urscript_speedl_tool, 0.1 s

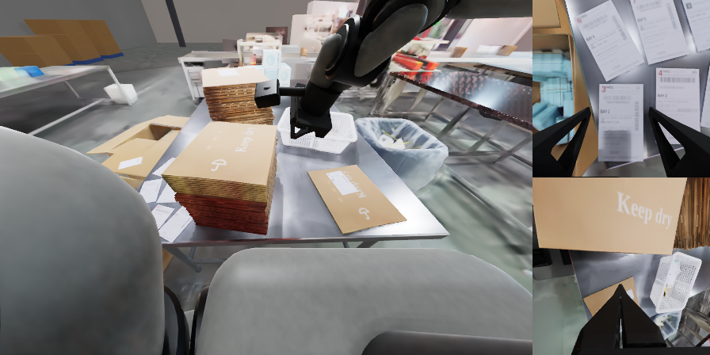R 69 187 321, -21 91 36, 5 -35 93, 0. L -504 469 271, 11 87 48, 97 0 -23, 88. Base. Camera 499, 0 72 69, 100 0 0

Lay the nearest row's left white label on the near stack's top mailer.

speedl(in_tool([0.000, 0.000, 0.000, 0.00, 0.00, 0.00]), a=5) # right
rq_move(255) # right
speedl(in_tool([-0.010, 0.011, 0.028, 0.00, 0.00, 0.00]), a=5) # left
rq_move(3) # left
set_base([0.000, 0.000, 0.00])
